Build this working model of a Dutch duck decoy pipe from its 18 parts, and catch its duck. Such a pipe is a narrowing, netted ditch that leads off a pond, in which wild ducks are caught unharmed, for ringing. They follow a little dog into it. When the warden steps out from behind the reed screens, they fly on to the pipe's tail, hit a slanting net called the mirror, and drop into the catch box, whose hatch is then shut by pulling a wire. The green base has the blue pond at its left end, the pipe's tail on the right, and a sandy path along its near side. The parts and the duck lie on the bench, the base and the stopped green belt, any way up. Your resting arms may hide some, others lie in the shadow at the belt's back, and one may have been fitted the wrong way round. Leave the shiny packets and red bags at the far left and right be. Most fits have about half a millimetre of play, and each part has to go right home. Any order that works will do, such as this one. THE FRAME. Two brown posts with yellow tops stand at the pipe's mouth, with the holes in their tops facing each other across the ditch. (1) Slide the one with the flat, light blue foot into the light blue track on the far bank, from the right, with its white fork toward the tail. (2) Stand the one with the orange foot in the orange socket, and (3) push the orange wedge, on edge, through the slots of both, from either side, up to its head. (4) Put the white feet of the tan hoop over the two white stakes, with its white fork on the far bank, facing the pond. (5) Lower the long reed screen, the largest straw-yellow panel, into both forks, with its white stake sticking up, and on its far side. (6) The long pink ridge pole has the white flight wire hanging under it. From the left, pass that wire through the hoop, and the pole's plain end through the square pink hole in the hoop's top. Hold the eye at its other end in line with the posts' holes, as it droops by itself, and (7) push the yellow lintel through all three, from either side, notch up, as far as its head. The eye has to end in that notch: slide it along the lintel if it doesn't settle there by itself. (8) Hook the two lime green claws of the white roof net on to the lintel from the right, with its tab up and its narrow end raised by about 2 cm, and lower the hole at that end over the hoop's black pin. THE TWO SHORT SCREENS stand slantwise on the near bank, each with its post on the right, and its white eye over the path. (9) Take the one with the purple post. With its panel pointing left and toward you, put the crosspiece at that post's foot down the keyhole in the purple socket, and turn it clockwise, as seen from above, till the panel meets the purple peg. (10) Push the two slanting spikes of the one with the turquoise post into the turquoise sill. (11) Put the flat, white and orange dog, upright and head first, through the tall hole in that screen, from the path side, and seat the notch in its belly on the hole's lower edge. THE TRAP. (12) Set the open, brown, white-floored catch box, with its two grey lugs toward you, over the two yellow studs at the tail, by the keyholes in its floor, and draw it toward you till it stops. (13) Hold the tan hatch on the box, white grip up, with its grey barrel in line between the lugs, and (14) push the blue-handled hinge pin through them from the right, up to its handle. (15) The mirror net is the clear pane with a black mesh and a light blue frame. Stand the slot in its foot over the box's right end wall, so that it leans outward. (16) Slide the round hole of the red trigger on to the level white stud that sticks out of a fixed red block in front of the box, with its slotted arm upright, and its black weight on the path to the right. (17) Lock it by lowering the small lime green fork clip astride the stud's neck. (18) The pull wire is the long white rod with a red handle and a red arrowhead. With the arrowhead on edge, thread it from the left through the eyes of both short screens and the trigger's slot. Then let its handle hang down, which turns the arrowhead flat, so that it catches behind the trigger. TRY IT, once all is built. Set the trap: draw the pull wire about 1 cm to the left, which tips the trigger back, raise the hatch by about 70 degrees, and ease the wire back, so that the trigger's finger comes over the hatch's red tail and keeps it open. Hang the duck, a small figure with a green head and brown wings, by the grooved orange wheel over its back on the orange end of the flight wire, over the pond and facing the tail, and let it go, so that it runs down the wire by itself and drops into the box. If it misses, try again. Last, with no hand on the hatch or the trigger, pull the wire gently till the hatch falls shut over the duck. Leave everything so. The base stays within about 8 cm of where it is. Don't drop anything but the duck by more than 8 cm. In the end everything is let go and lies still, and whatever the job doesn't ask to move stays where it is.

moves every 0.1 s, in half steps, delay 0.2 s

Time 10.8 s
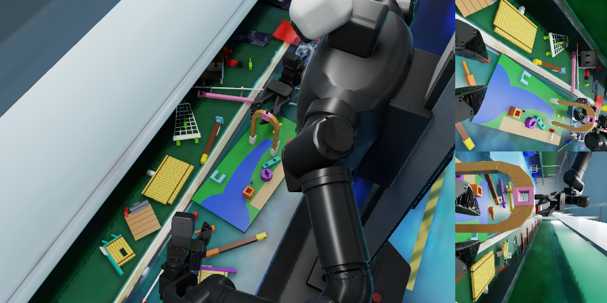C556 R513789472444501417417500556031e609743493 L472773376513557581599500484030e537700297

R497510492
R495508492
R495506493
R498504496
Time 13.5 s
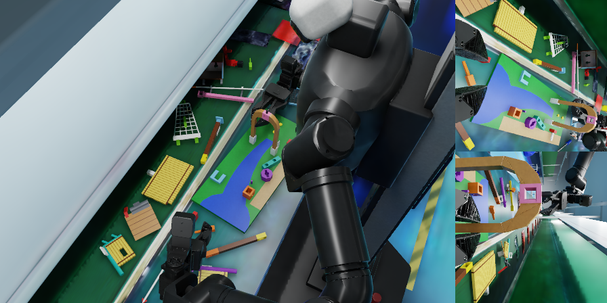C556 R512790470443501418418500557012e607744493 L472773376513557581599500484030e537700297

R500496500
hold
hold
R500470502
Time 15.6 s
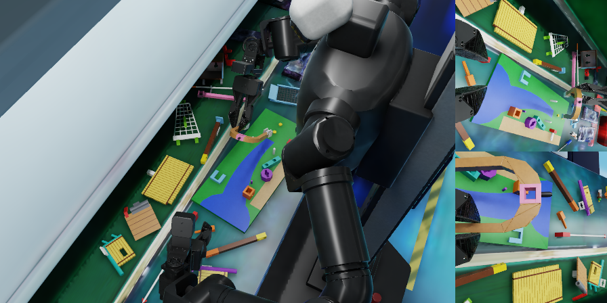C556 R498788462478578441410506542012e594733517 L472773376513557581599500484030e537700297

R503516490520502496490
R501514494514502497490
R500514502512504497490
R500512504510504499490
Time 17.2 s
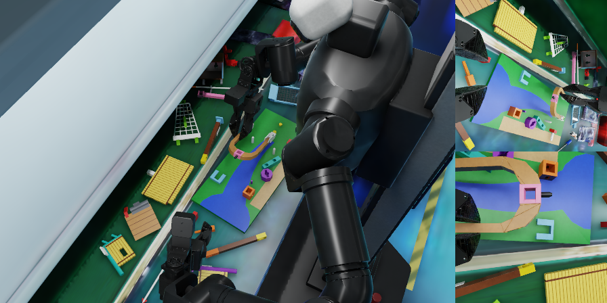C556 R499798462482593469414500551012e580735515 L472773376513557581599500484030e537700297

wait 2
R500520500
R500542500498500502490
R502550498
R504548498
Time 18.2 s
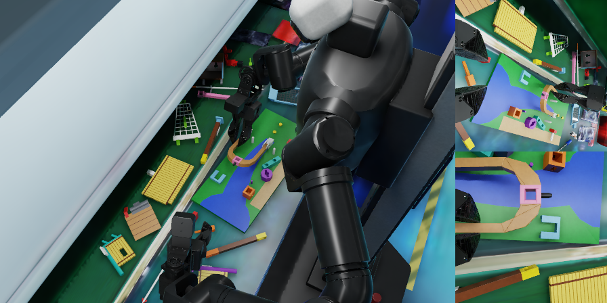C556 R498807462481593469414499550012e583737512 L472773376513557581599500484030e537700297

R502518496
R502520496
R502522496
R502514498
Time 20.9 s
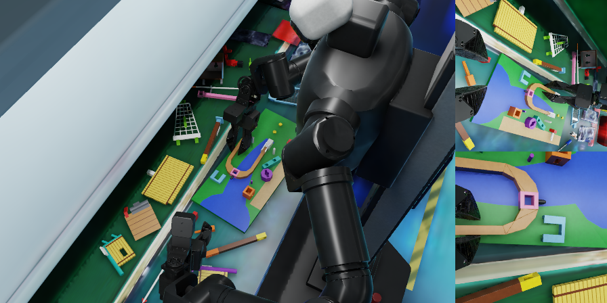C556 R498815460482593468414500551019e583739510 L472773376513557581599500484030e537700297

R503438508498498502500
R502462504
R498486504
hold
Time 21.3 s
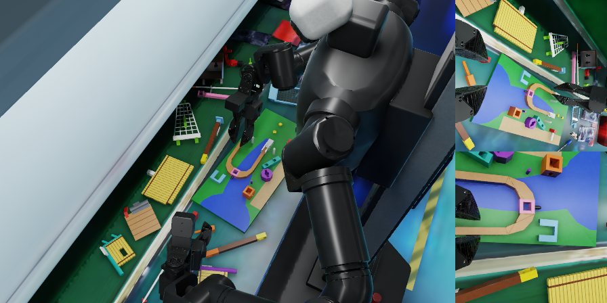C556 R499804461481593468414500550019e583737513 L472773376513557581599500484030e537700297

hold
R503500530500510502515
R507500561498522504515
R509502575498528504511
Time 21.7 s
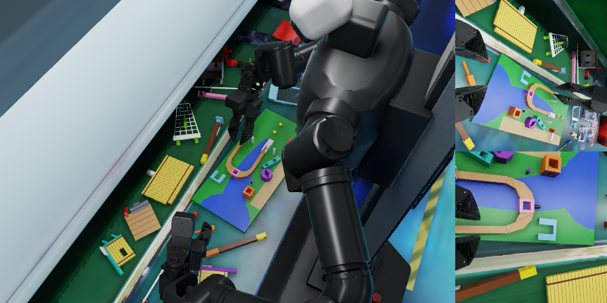C556 R499803462480593468414500551021e584736514 L472773376513557581599500484030e537700297

R508500543498516502505
R506500543500516502500
R507500559498522504500
R509502577498528504500
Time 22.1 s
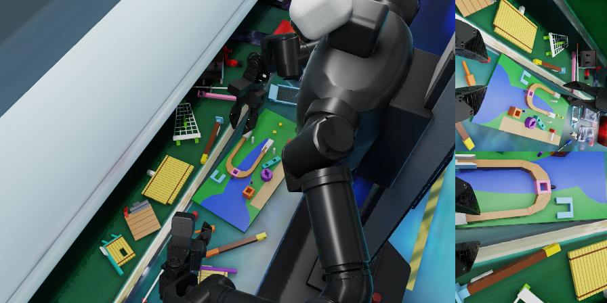C556 R500803474474592470422499563034e593736514 L472773376513557581599500484030e537700297

R508502547500516502500
R506500545500516504500
R507498559497522506500
R511502577498528504500
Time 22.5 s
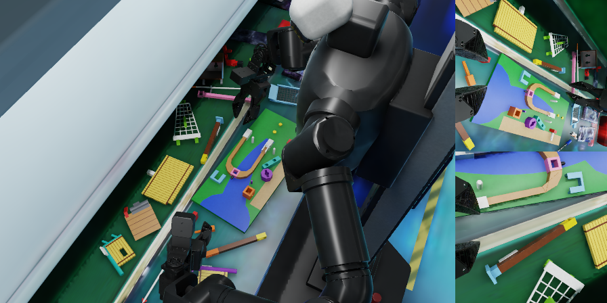C556 R501803485468591473432498573034e600735514 L472773376513557581599500484030e537700297

R508502547500516502500
R508502547500516502500
R507500559498522504500
R509502577498528504500
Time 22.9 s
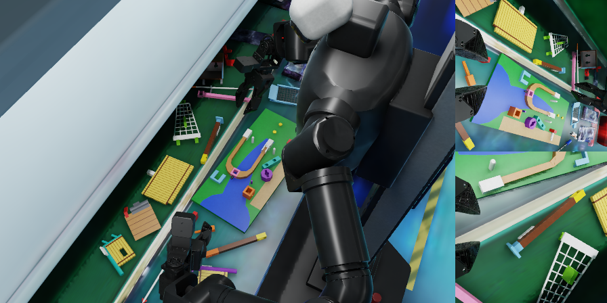C556 R503803496462590477443497582034e606735512 L472773376513557581599500484030e537700297

R508502547500518502500
R508502547500518502500
R507502561498522504500
R509502579498526504500
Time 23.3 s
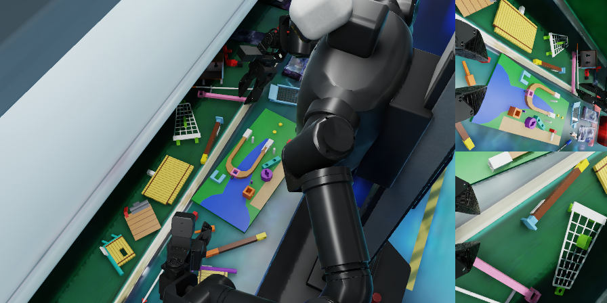C556 R504803507457589483456496590034e610735509 L472773376513557581599500484030e537700297

R508502549500516502500
R506502547500518502500
R507502559498522504500
R509502577498528504500
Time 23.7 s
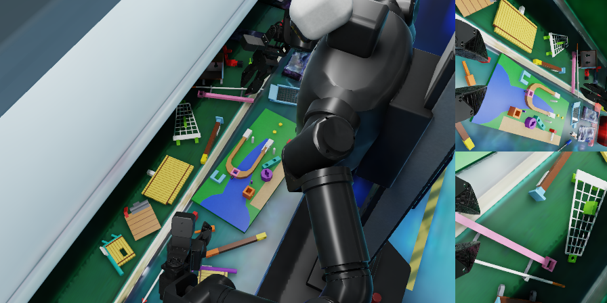C556 R505803519453587488469496595034e612736506 L472773376513557581599500484030e537700297

R508502549500518502500
R506500547500516504500
R509500559498522504500
R511502577498528504500
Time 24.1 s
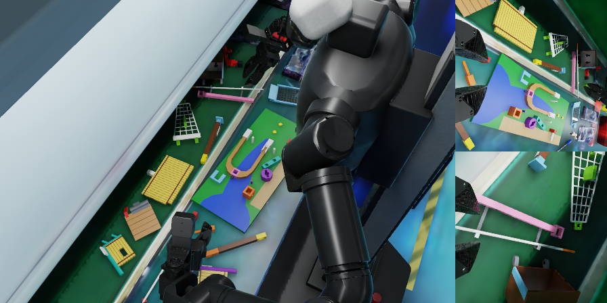C556 R506803530449586494483497599034e612738504 L472773376513557581599500484030e537700297

R506500547500518504500
R504500549500516504500
R507502561498522504500
R508500573500526504500
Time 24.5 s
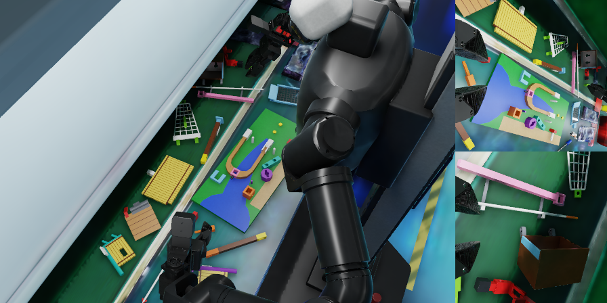C556 R508803542447585501498498600034e611739501 L472773376513557581599500484030e537700297

R504498547500516502500
R503498536498514502500
R503500536498514504500e483510492
R503500536500514504500
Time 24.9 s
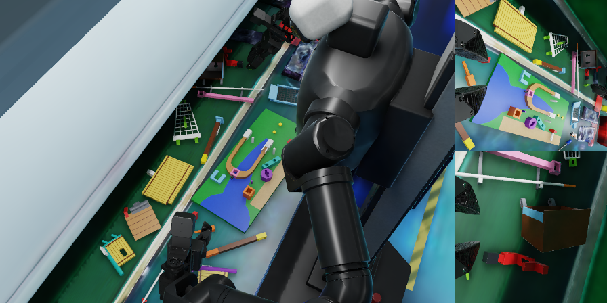C556 R509803552446584507511498599034e608741500 L472773376513557581599500484030e537700297

R503500530500510502500
R502498526500508500500
R502500522500508500500
R501500516
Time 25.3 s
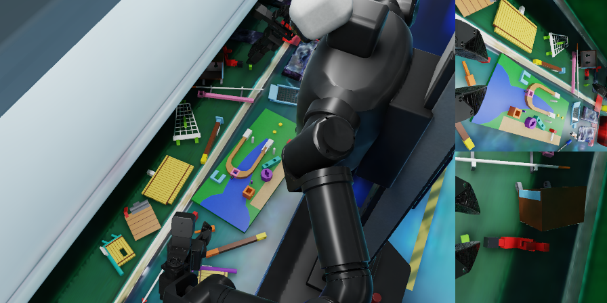C556 R510803558445583511519500598034e606742500 L472773376513557581599500484030e537700297

R503502514500504502500
R503500514500504502500
R503500512500506500500
R501500512
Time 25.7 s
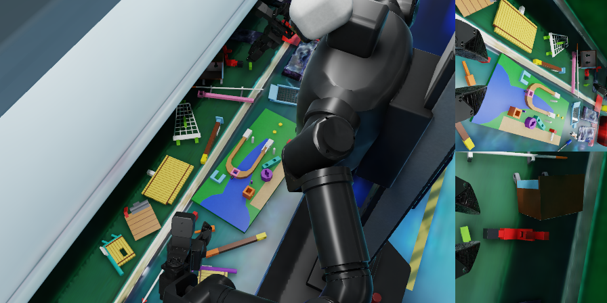C556 R510803562445583513522500597034e605742500 L472773376513557581599500484030e537700297

R499500508
R499500506
hold
hold
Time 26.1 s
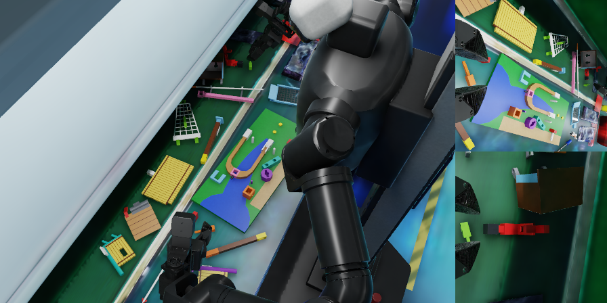C556 R510803563445583514524500597034e604742500 L472773376513557581599500484030e537700297

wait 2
R486520505
R473538508500502502500
R470544503
R482528500
R486522501
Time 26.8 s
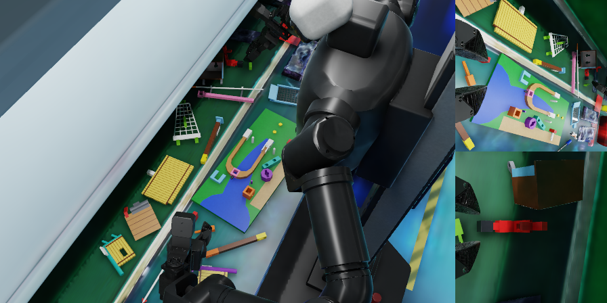C556 R507808565445582515525500597034e601743500 L472773376513557581599500484030e537700297

R488524503
R488524499
R490520499
R492514499
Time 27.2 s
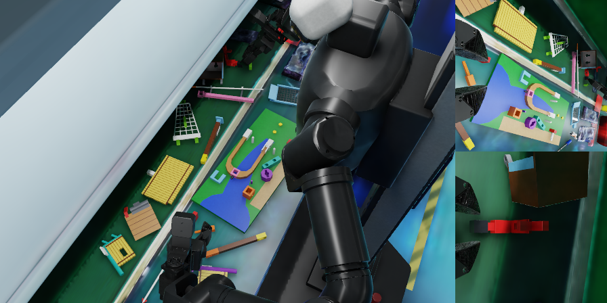C556 R504812566445582514525500597034e597743500 L472773376513557581599500484030e537700297

R496512500
R496512500
R496514498
R496514498
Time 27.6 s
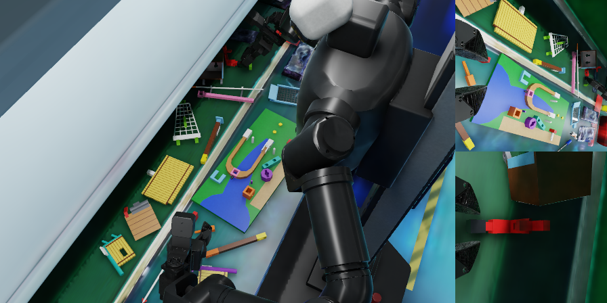C556 R503815566445582514525500597034e596744500 L472773376513557581599500484030e537700297

R496512498
R496508498
R498504498
hold
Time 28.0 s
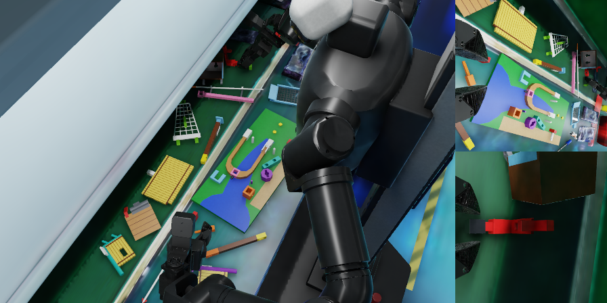C556 R502817566445582514525500597034e595744500 L472773376513557581599500484030e537700297

R500502498500500500484
R500502498500500500484
R500502498500500500488
R500502500500500500495
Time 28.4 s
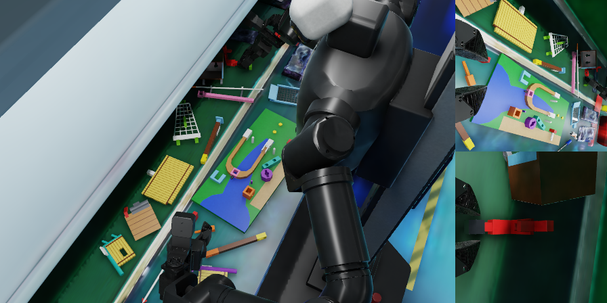C556 R502817566445582514525500597027e595744500 L472773376513557581599500484030e537700297

hold
hold
hold
R500500500500500500490
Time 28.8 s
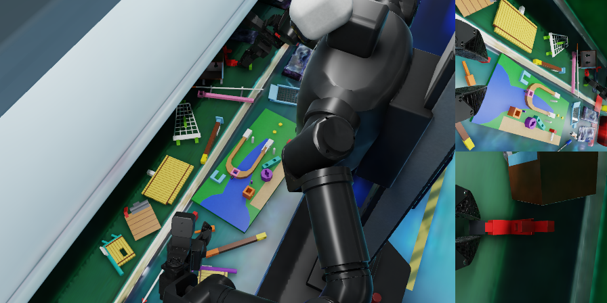C556 R502818566445582514525500597019e595744500 L472773376513557581599500484030e537700297

R500500500500500500490
R500500500500500500491
R500500500500500500492
R500500500500500500492
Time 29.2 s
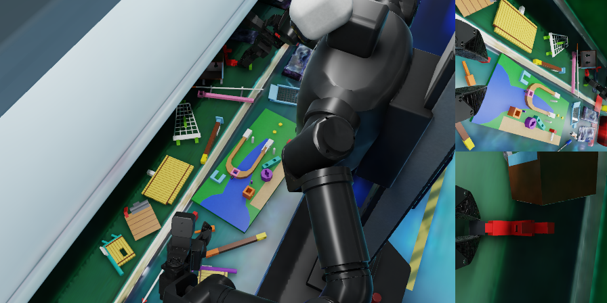C556 R502818566445582514525500597018e595744500 L472773376513557581599500484030e537700297

hold
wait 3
R507470493500496502490
R515440485500492504490
R538426461499478510490
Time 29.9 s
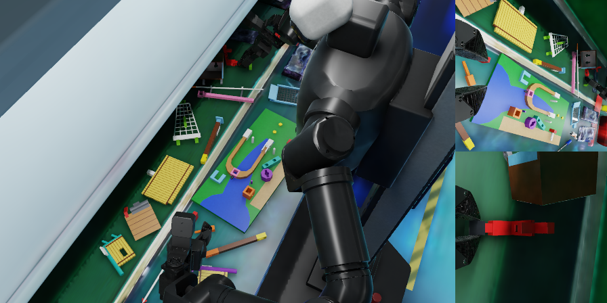C556 R502817565444582514525501597018e596743500 L472773376513557581599500484030e537700297

R560432435497468514490
R568458432497470510490
R555474441499476506490
R547478442497478506490
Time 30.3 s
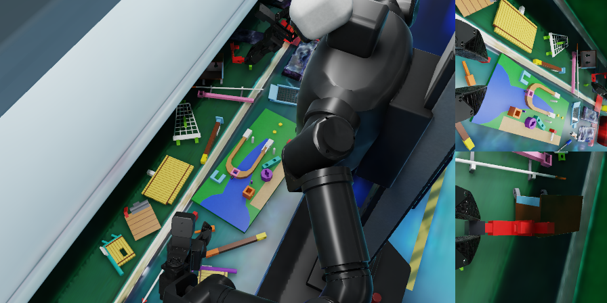C556 R510804556437578503508503600018e610741498 L472773376513557581599500484030e537700297

R534484459498484504490
R534490461500486504490
R535488447499482506490
R544490438497480506490
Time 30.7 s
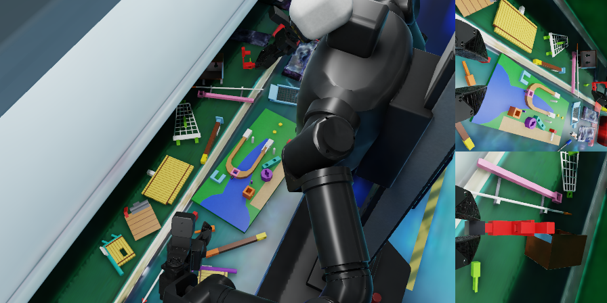C556 R518800545434575493494504600018e622737494 L472773376513557581599500484030e537700297

R532492457500486504490
R532496457500486504490
R535494445500482504490
R546498436500482504490
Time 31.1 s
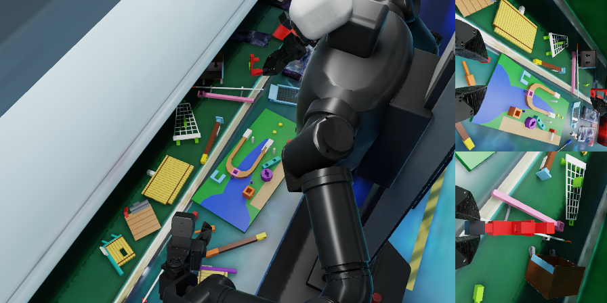C556 R524798535433572485482504598018e630733490 L472773376513557581599500484030e537700297

R532498455500486502490
R534502455498488500490
R535496447500484504490
R544500436500482504490
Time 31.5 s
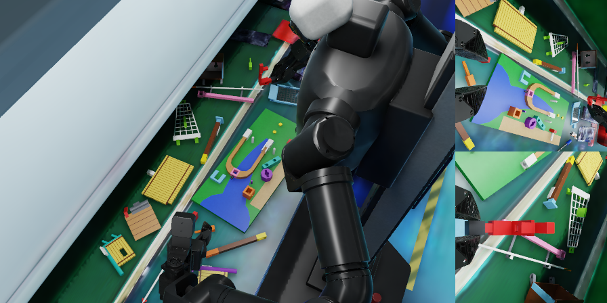C556 R531798525433571477470503595018e637729485 L472773376513557581599500484030e537700297

R534502455500488502490
R532502455500488500490
R537500447502484500490
R544502438502482500490
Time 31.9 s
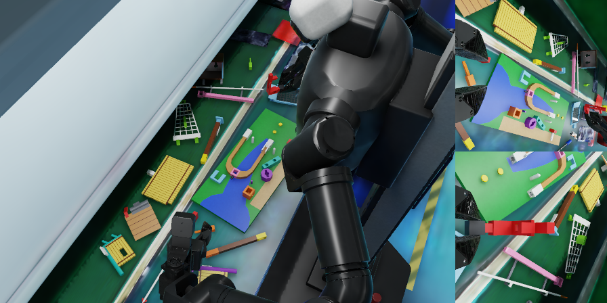C556 R538798514434569470460502592018e643725480 L472773376513557581599500484030e537700297

R532504455500488500490
R530506452500488500490
R535504443500484502490
R542506431500484500490
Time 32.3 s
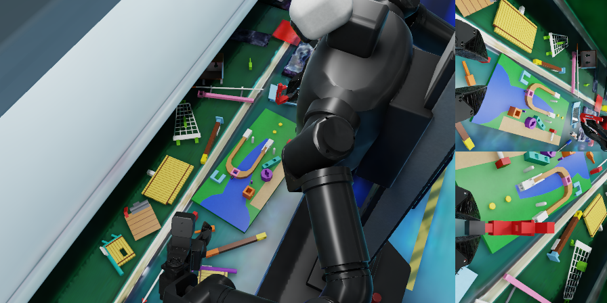C556 R544798504437569464451500587018e647720477 L472773376513557581599500484030e537700297

R532506453500488500490
R530506452500488500490
R535510445502484498490
R540514433500482498490
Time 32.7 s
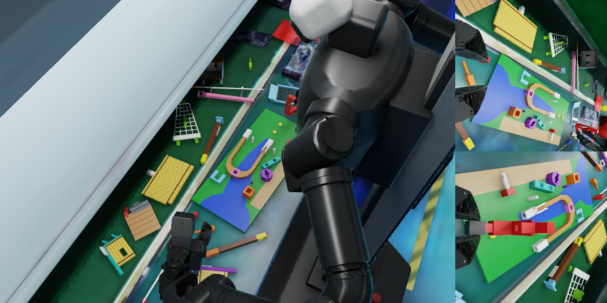C556 R551799494441569459442499582018e651715474 L472773376513557581599500484030e537700297

R526506450500488500490
R524514452500486498490
R525520442502482498490
R526522436500480498490
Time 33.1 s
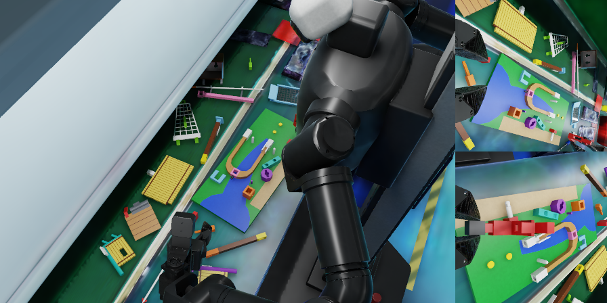C556 R557801483446570454434499575018e653711472 L472773376513557581599500484030e537700297

R520516450500486498490
R507520464500488498490
R499524470500486496490
R492522473500486498490
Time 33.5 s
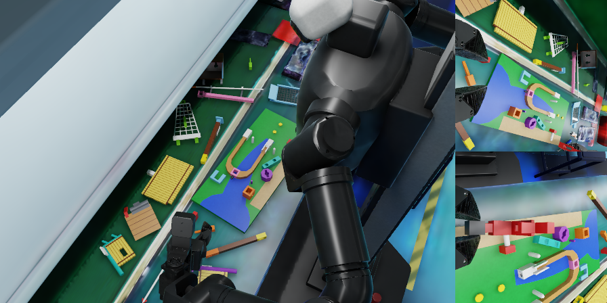C556 R562805473452571449426499567018e653711472 L472773376513557581599500484030e537700297

R492518477500490498490
R496516482500492498490
R495512486500494500490
R497508490502494500490
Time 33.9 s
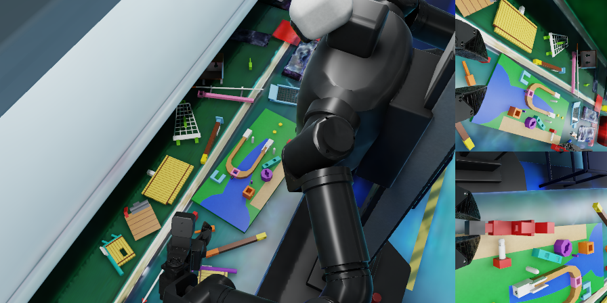C556 R561810468458573446421500561018e652713474 L472773376513557581599500484030e537700297

R497508492
R495506492500496500490
R497506492
R497508492500496498490
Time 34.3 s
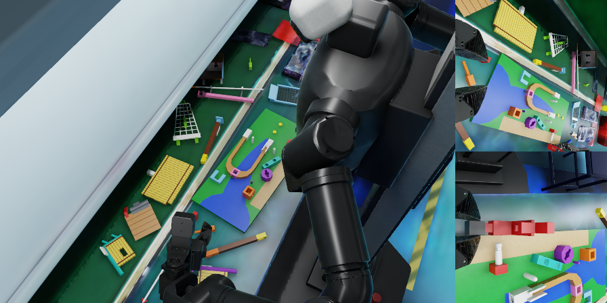C556 R560812466460573445419500558018e651715475 L472773376513557581599500484030e537700297

R499506494
hold
hold
hold
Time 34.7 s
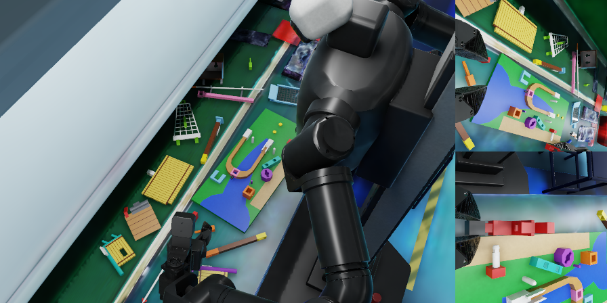C556 R560813464462574444418500557018e650716475 L472773376513557581599500484030e537700297

hold
R496502502
R492504505
R491504507
R491504507500498500490
R492504505
